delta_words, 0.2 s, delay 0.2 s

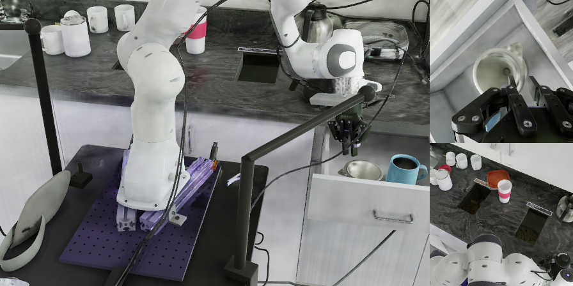R 389 852 1233, 8 92 -38, -65 34 68, 26. Camera 807, 0 56 83, 100 0 0

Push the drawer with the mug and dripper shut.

R left 33 up 19 near 43 tipnear 6 ccw 16 tipleft 4 close 14
